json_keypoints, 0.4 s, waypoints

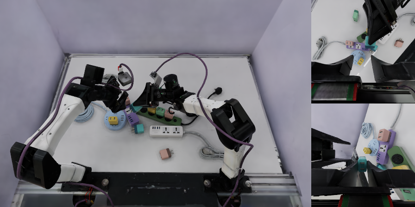R 317 86 151, 16 94 -30, 34 -34 -88, 26. L 303 155 194, 41 -57 -71, -80 -59 1, 63. Camera -162 -4 934, 52 1 -85, 1 -100 -1
{"right": {"points": [297.9, -26.8, 186.9, 309.1, 93.9, 171.2, 324.9, 78.2, 130.5]}, "left": {"points": [253.5, 222.9, 279.3, 269.4, 130.2, 194.0, 336.0, 179.4, 193.2]}}

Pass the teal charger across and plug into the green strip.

{"right": {"points": [313.7, -21.9, 197.0, 322.0, 88.5, 149.6, 332.8, 79.7, 135.3]}, "left": {"points": [266.6, 268.1, 284.2, 274.1, 166.2, 208.7, 339.1, 216.5, 193.6]}}
